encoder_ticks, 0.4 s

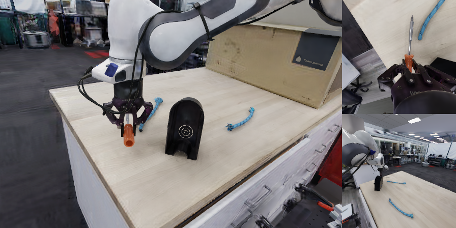R joints -15 45 55 -100 -40 121 -103, 564 336 54, 0 1 -100, -42 -91 -1, 29. Camera 103 558 390, 69 -56 -47, -59 -80 9
1876,2555,2669,913,1591,3426,879,29

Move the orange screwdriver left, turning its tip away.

1907,2590,2669,929,1539,3422,741,0
